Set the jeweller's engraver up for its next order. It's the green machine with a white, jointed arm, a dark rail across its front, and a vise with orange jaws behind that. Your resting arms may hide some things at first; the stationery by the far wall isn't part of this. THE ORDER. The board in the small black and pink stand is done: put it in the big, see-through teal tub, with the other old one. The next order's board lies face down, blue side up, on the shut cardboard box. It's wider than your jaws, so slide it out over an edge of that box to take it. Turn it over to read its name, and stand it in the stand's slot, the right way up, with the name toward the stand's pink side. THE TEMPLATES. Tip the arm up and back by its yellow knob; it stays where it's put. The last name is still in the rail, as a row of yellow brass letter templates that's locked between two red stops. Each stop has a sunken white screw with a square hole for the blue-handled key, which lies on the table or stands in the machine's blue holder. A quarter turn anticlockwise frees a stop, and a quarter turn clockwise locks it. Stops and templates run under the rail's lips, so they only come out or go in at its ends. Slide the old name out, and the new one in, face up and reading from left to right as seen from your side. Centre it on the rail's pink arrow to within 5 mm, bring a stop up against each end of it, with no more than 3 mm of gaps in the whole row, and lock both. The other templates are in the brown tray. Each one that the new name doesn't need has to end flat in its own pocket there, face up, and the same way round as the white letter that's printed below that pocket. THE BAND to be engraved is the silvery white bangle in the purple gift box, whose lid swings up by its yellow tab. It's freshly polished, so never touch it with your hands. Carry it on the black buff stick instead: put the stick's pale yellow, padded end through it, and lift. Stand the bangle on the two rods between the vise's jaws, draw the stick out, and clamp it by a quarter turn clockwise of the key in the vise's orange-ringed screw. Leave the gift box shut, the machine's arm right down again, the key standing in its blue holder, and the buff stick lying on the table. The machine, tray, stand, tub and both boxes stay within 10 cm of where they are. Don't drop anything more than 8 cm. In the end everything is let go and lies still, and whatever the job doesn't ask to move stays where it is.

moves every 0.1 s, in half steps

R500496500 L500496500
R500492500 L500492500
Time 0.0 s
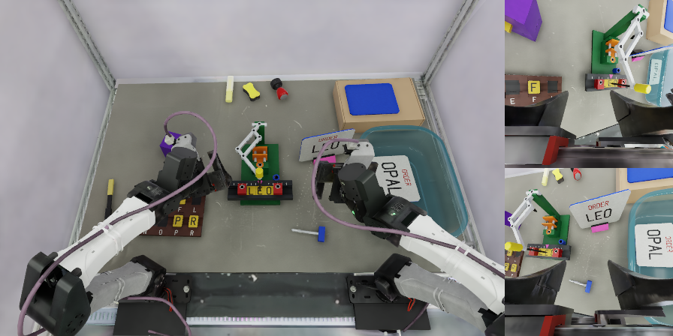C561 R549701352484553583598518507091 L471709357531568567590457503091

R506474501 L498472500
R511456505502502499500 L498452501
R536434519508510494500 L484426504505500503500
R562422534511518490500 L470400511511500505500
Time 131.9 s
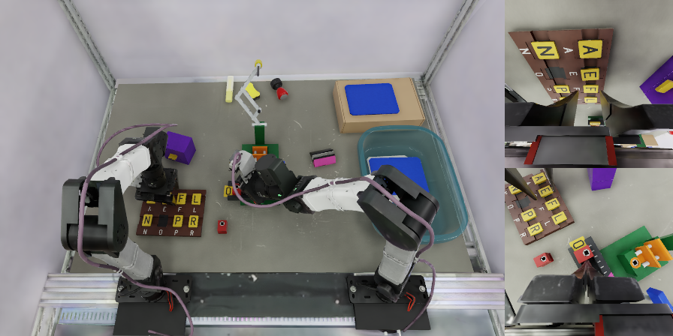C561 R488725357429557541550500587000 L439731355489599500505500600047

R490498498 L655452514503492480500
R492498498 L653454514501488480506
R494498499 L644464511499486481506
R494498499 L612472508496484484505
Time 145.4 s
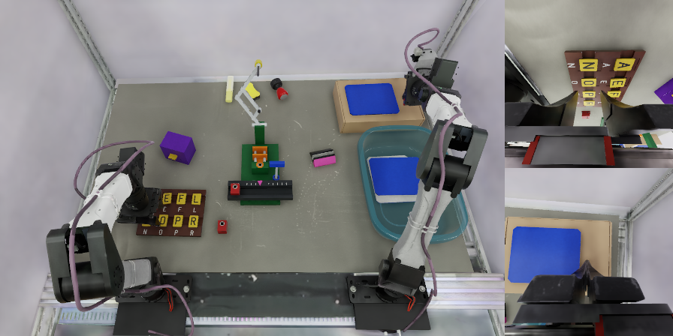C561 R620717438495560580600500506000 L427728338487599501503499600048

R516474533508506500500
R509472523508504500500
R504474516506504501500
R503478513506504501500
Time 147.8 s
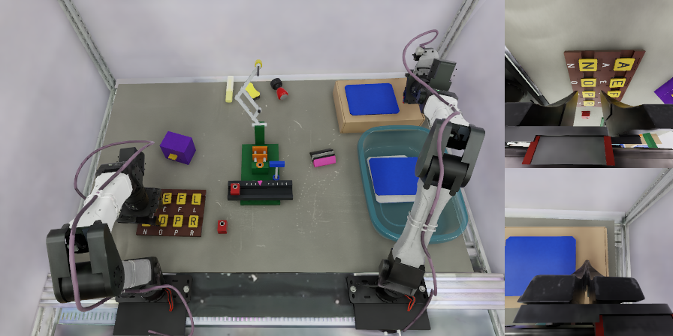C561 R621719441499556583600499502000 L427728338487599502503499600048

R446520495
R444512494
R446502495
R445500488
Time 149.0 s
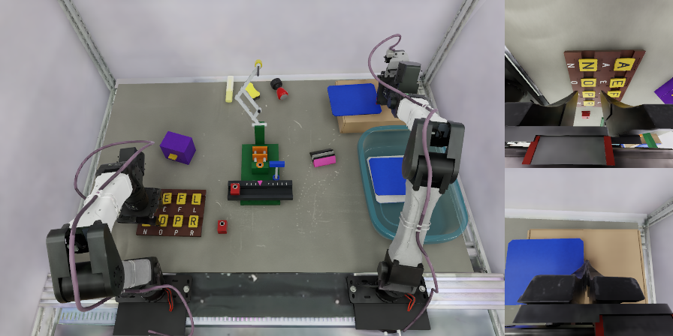C561 R602721443499554584600499502000 L427728338487599502503499600048

R453502476493498502500
R461502474493498502500
R471502476493498502500
R477502476493498502500
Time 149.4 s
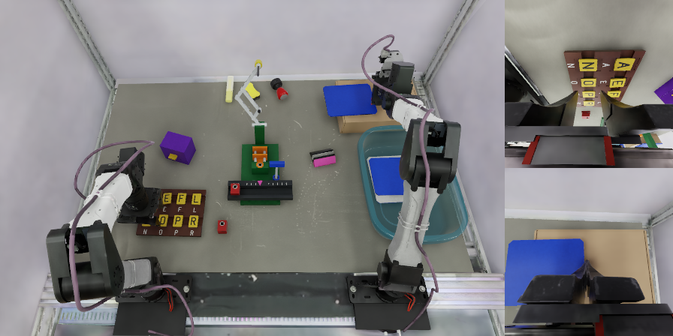C561 R599721443500554584600498501000 L427728338487599502503499600048

R482496475491498504500
R484490475491498502500
R490472475491498502500
R496454474491498502500
R498450477493498502500
R499446479495498503500
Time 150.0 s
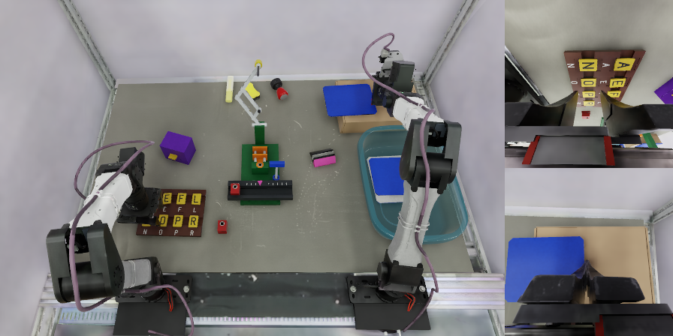C561 R598721442500557582600499501000 L427728338487599502503499600048

R498446485
R495444488
R494444490
R494444492506496501500
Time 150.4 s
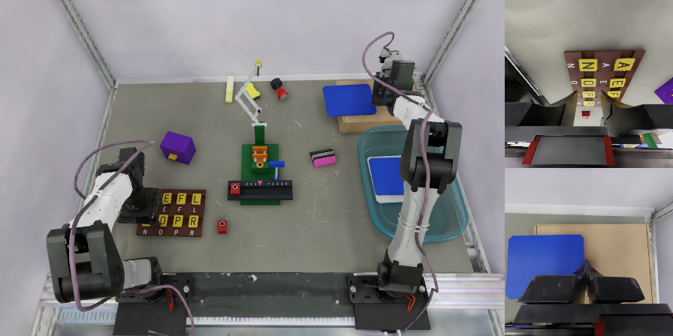C561 R598721441499559580600499501000 L427728338487599502503499600048

R493444494506496501500
R495444495506496501500
R495448497506496500500
R498458500506498500500
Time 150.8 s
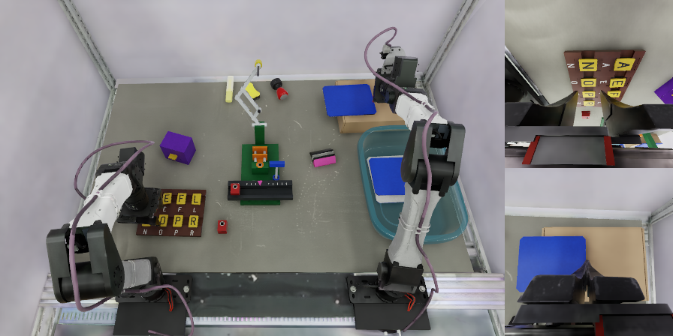C561 R598715441498557582600500503000 L427728338487599502503499600048

R500482500
R500508498
R501524496
R503524497
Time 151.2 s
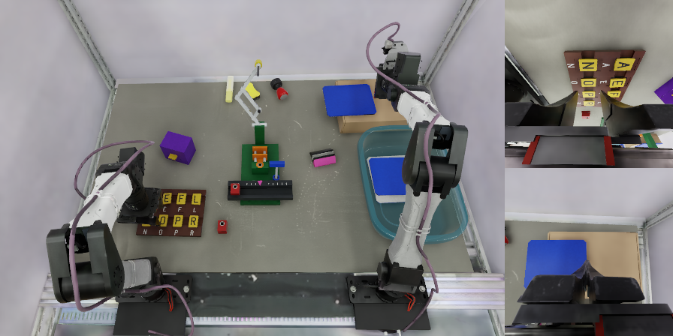C561 R597711441498555583600500503000 L427728338487599502503499600048

R502524499
R502524499
R500522498
R500522498
R502522499
R500522498
R500518500
R498512501499498498500
R483492512508494494514
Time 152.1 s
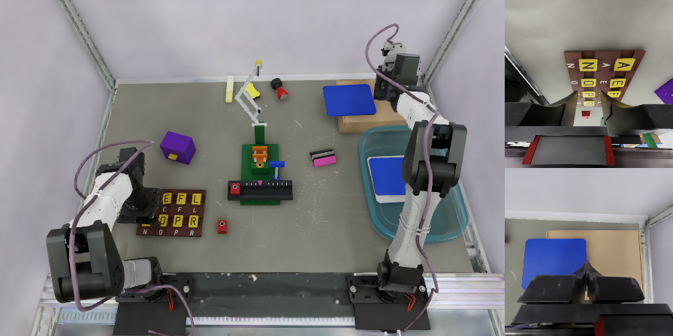C561 R597713441497557582600500503000 L427728338487599501503499600048

R470470521516488487506
R442440541530478479507
R417412558543468470500
R386384568556460458507
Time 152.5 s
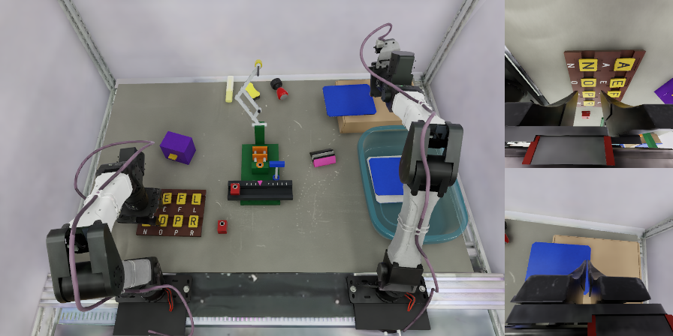C561 R591709445494549587599491512006 L427728338487599501503499600048

R368364574567456449505
R364358567573458440510
R368358557576462435507
R379382540576470428511
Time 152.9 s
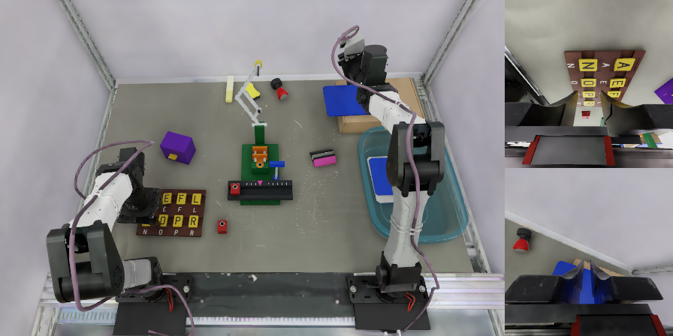C561 R570694453481527595588462528017 L427728338487599501503499600048

R389408524572478425507
R404458503561490421511
R414496489554498419508
R434534469542506414512
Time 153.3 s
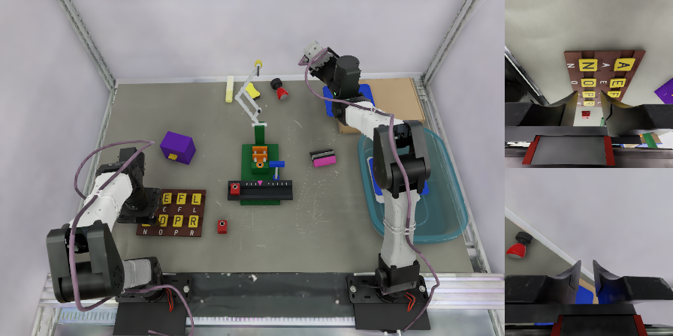C561 R553692453476510597565428523029 L427728338487599501503499600048

R452554455537514412507
R476570438529520410510
R493576430524522411506
R510568428518522420508
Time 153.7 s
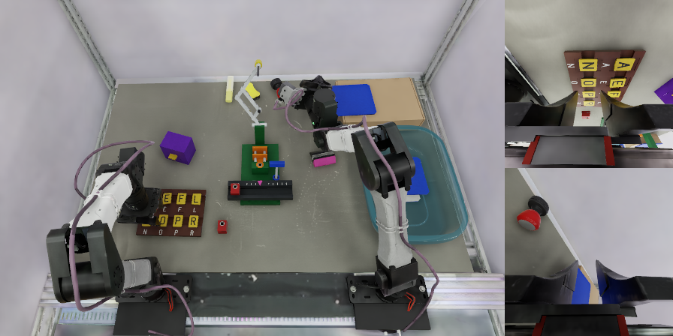C561 R547710443483513598529406517041 L427728338487599501503499600048

R517558432514522429500
R519534449513520448500
R515518465514516462500
R507506479514512479500
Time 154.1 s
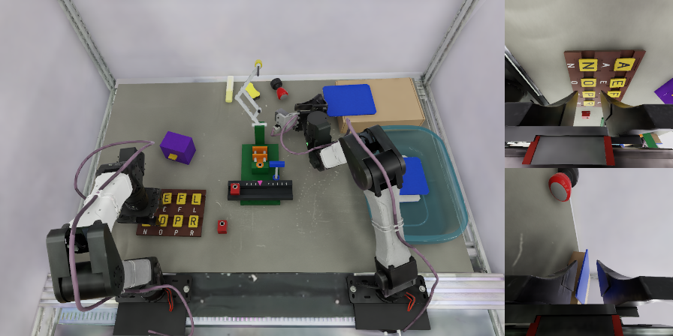C561 R549721435493516599503401516044 L427728338487599501503499600048

R503506486513508489500
R500506492512506495500
R496508493509504498500
R493504494508502500500
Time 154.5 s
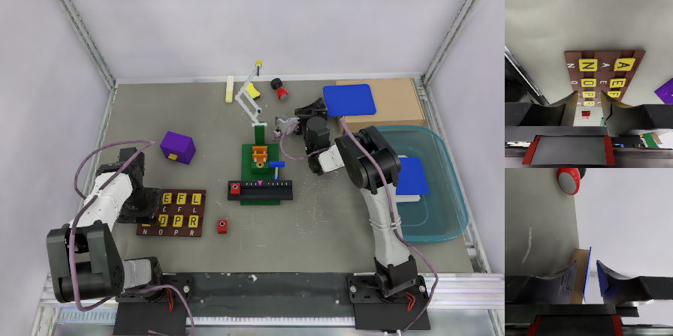C561 R551724435496514599499401514044 L427728338487599501503499600048

R493498494508502502500
R491490496508500502500
R491486496508500502500
R491486496508500502500
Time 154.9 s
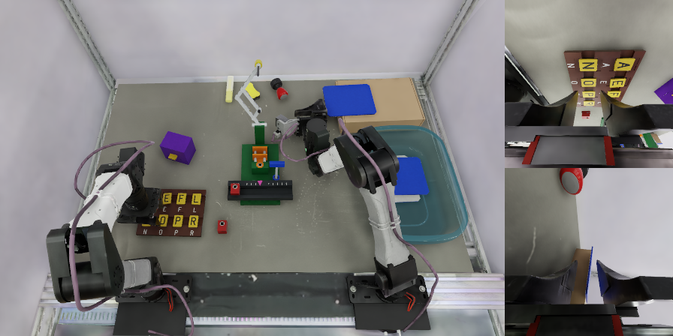C561 R551725435496514599499401514044 L427728338487599501503499600048

R491488496508500502500
R491488496506502501500
R493492496
R495496497
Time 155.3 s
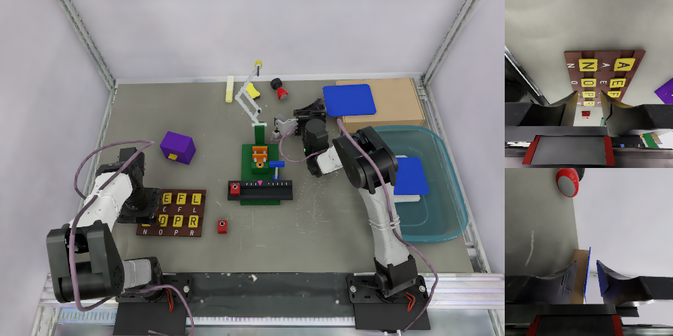C561 R549724434496511599500401511044 L427728338487599501503499600048

hold
hold
R504502499
hold
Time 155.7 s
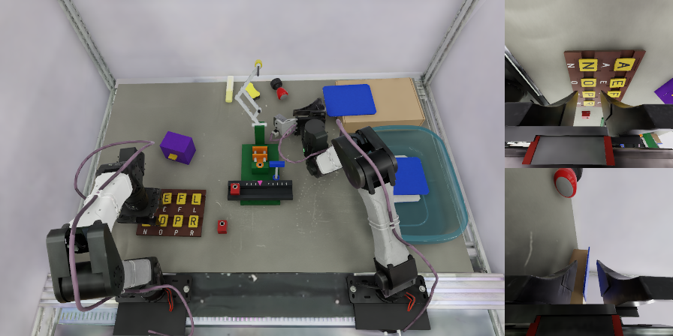C561 R549723434497511599500401511044 L427728338487599501503499600048

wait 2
R504502499
R508502500
R518502502
R528500505
R532498506502496500500
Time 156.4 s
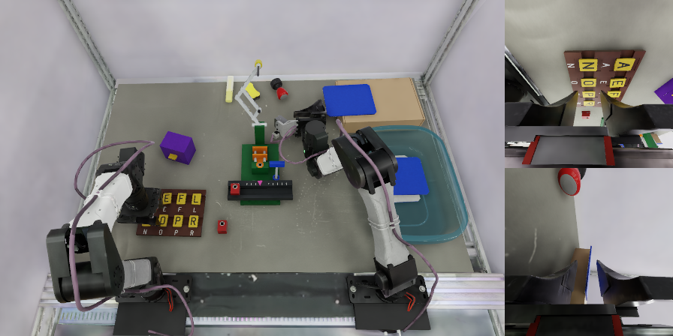C561 R551725434497512599499401512044 L427728338487599501503499600048

R542496506
R543492509
R539488508
R531484508504494501500
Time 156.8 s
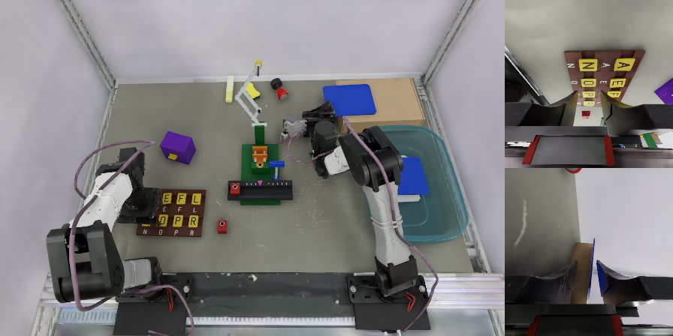C561 R558727434498513599499401513044 L427728338487599501503499600048

R529484507504494501500
R521480507506494501500
R515476508506494501500
R506474508506496501500
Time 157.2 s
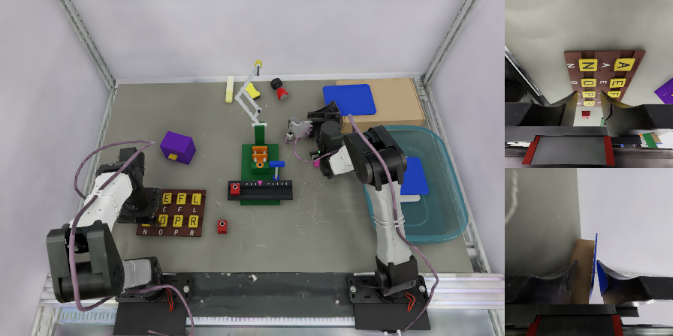C561 R561727434497513599499401513044 L427728338487599501503499600048

R502476507506496501500
R500476506506496501500
R500476506505496503500
R500476506505496503500
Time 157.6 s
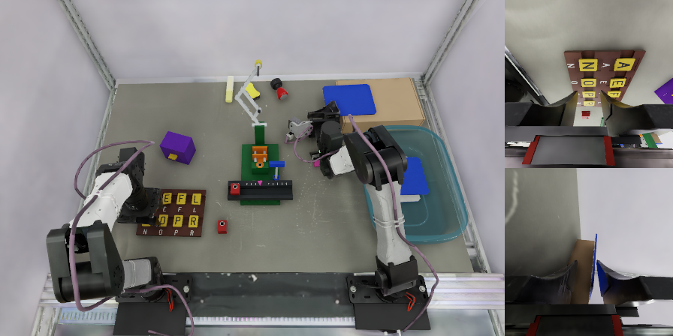C561 R561727434496513599498401513044 L427728338487599501503499600048

R502476507505498503500
R503476505
R503478505
R501478504
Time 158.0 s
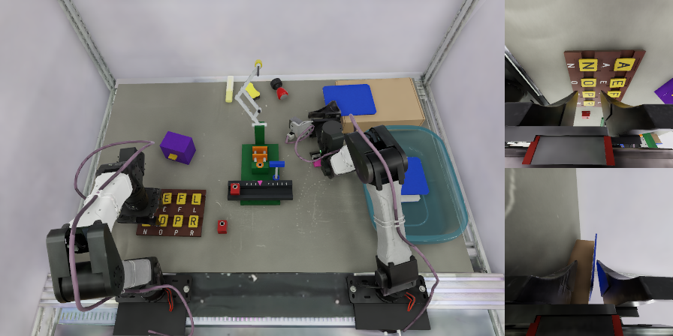C561 R562727434496513599499401513044 L427728338487599501503499600048

R499480504
R499480504
R500480502
R500482502
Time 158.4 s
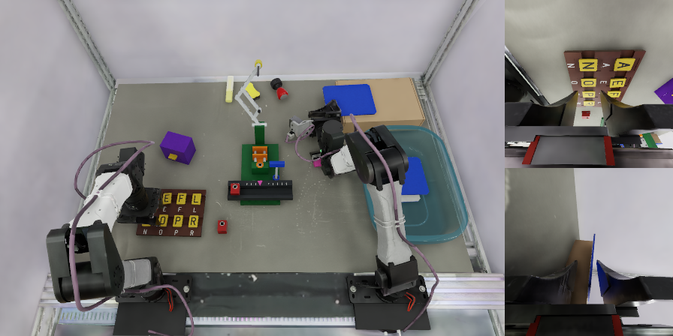C561 R561726435495512599499401512044 L427728338487599501503499600048

R500488502
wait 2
R500506500
R500506500
R500504500
R500504500
R500504500
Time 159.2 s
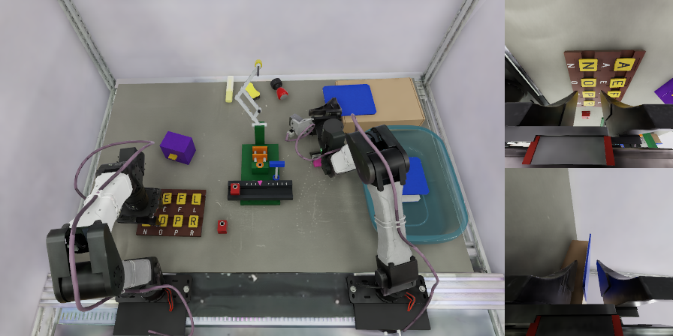C561 R561724435495510599500401510044 L427728338487599501503499600048

R500504500
R500504500
hold
R500504500499500498460
R500504500499500498460
R500504500498500500467
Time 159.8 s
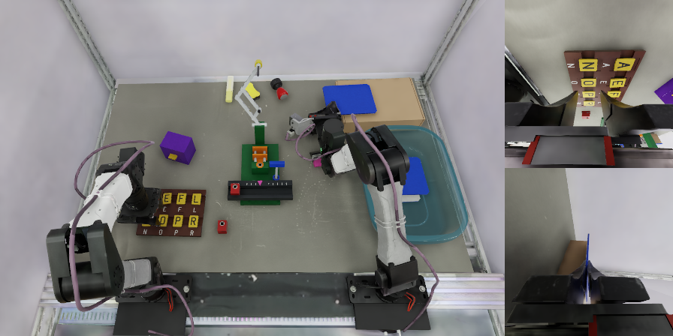C561 R561723435495509600500400509004 L427728338487599501503499600048

R500510500
R500514500
R500514500
R500514500
R500510500
R500506500
R500490498
